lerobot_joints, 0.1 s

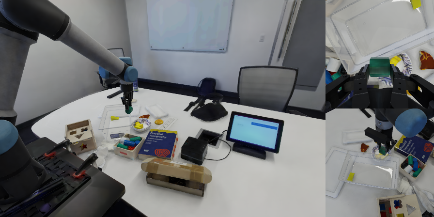R joints -189 -59 100 -128 -88 -116, 616 49 201, -5 5 -100, 96 29 -4, 37. Camera -59 -619 656, 76 46 -47, 50 -86 -3
{"j1.pos": -188.8, "j2.pos": -58.9, "j3.pos": 100.0, "j4.pos": -128.0, "j5.pos": -87.9, "j6.pos": -115.7, "grip.pos": 43}

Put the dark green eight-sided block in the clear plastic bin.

{"j1.pos": -186.5, "j2.pos": -62.7, "j3.pos": 102.1, "j4.pos": -126.6, "j5.pos": -88.2, "j6.pos": -121.1, "grip.pos": 0}
